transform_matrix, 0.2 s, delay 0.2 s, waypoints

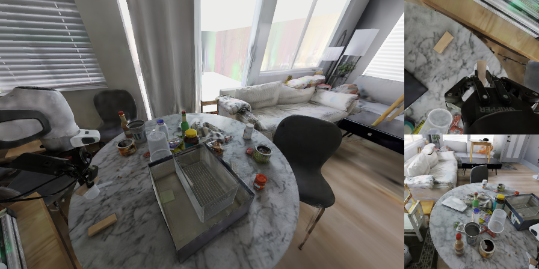R 287 58 67, -14 -7 -99, -42 91 0, 25. Camera 294 -463 504, 68 46 -58, 57 -82 1
matrix: -0.895 -0.424 -0.138 0.287 -0.419 0.906 -0.065 0.058 0.153 -0.001 -0.988 0.067; gripper: 0.025

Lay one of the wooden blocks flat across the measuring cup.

matrix: -0.895 -0.425 -0.136 0.286 -0.421 0.905 -0.061 0.058 0.149 0.003 -0.989 0.068; gripper: 0.000
